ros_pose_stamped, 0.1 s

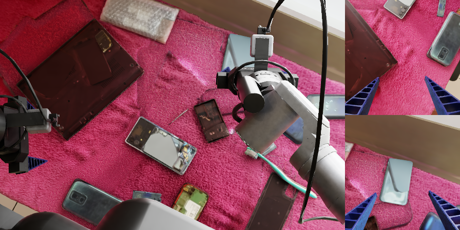R 529 -17 80, 56 26 -78, 41 -91 -1, 103. L 185 320 95, 22 -40 -89, -86 -52 2, 89. Camera 136 -9 1121, 21 10 -97, 44 -90 0
right_pose: {position: {x: 0.5285, y: -0.0173, z: 0.0796}, orientation: {x: -0.923, y: -0.199, z: -0.322, w: 0.073}}
right_gripper: {position: 0.1029}
left_pose: {position: {x: 0.1853, y: 0.3203, z: 0.0954}, orientation: {x: 0.848, y: -0.475, z: 0.200, w: 0.122}}
left_gripper: {position: 0.0885}

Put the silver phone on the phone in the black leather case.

right_pose: {position: {x: 0.5485, y: 0.0130, z: 0.0541}, orientation: {x: -0.926, y: -0.184, z: -0.323, w: 0.064}}
right_gripper: {position: 0.1034}
left_pose: {position: {x: 0.2112, y: 0.3604, z: 0.1090}, orientation: {x: 0.894, y: -0.389, z: 0.204, w: 0.090}}
left_gripper: {position: 0.0894}
